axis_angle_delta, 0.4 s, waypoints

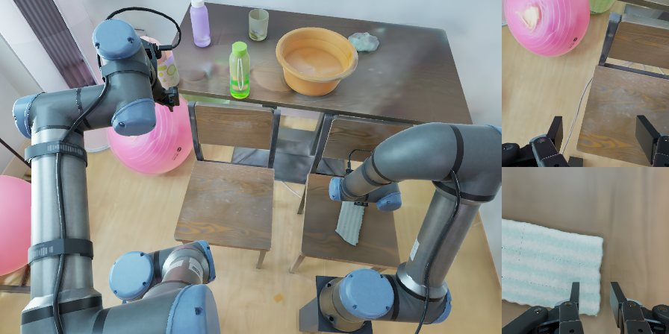R 425 -427 43, 1 0 -100, 100 -8 1, 30. L 399 279 549, 34 6 -94, 18 -98 0, 67. Camera -155 4 1180, 52 1 -85, 7 -100 3

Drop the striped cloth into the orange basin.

right position: 0.5 -0.2 -2.6; rotation: -0.08 0.52 -0.85 1.0; gripper: 2.7
left position: 0.0 0.0 0.0; gripper: 6.8
